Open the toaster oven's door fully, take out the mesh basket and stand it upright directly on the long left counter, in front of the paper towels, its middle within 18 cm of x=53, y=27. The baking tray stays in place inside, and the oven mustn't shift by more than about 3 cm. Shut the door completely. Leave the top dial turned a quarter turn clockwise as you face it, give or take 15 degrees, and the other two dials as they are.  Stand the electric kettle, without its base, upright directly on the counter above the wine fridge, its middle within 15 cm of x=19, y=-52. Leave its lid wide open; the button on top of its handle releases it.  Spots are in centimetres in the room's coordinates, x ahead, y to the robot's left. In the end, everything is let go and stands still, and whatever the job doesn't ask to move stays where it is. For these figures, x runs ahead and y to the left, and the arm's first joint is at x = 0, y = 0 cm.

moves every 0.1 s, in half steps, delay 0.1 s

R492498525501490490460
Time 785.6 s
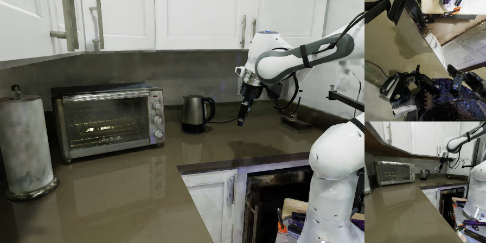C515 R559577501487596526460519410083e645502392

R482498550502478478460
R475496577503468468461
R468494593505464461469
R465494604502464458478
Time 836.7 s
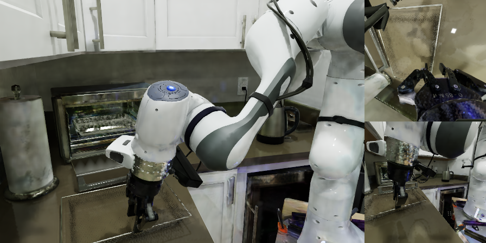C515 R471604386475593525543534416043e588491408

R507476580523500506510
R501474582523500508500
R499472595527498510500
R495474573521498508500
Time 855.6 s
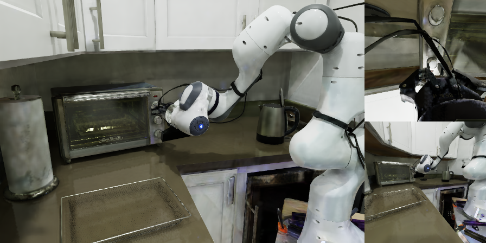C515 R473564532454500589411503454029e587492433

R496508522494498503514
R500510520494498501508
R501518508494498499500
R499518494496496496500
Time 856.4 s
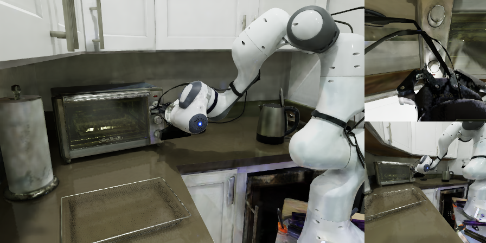C515 R472565535453503588412499453043e588493438

R507494493
R515494485
R520494472
R532494451
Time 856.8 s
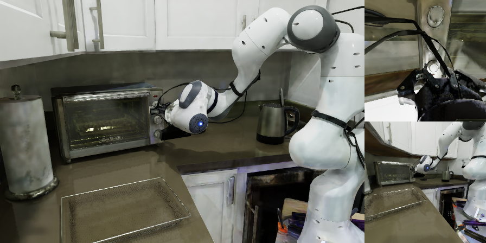C515 R472565534453503588412500452043e588493436

R539494440
R539492444
R544486450502504504540
R542482458502504504540
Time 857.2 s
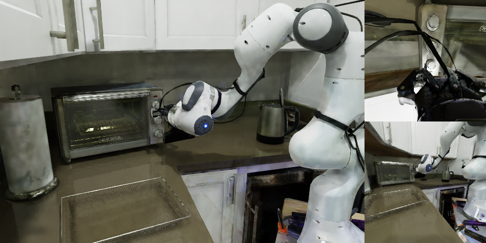C515 R475566528451504587413502451044e587491427

R541482464501504506538
R537482469501504506530
R532482473501504506522
R528484477501504506514
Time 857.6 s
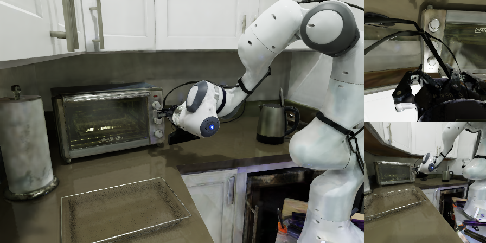C515 R479565523452504587413502452074e587490416

R524484480501504506506e515498463
R522486480501504506500e517498470
R520488480499504506500
R515490485499504506500
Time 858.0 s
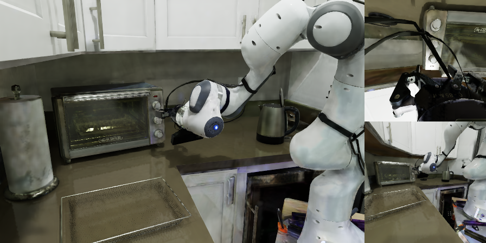C515 R482564521452503588412503452084e588490411

R511492487499502506500
R507492491499502506500
R505494493499502506500
R503494494497502506500
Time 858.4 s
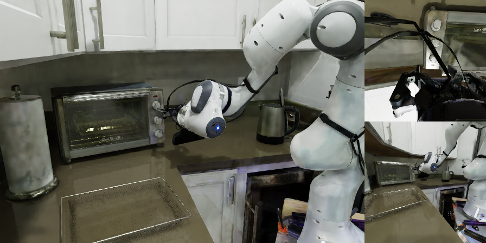C515 R484564520452503588412503452084e589490409

R501494494497502506500
R501494494
R502496496
hold
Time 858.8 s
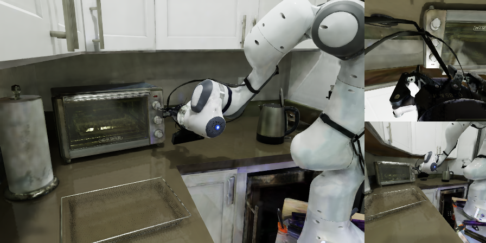C515 R484563519453503588412501453084e589490409

hold
hold
hold
hold
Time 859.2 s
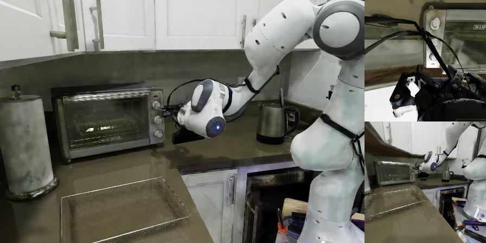C515 R484563519453503588412500453084e590490408

hold
hold
hold
hold
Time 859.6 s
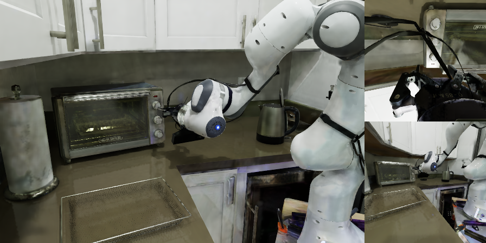C515 R484563519453503588412500453084e590490408

hold
hold
hold
hold
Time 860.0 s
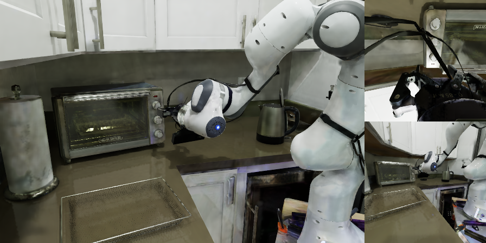C515 R484563519453503588412500453084e590490408

hold
hold
hold
hold
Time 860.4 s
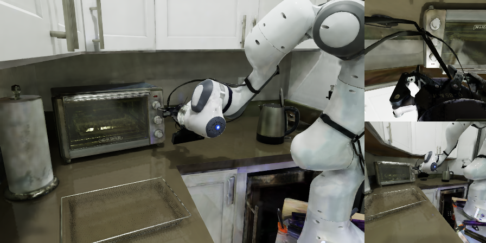C515 R484563519453503588412500453084e590490408

done
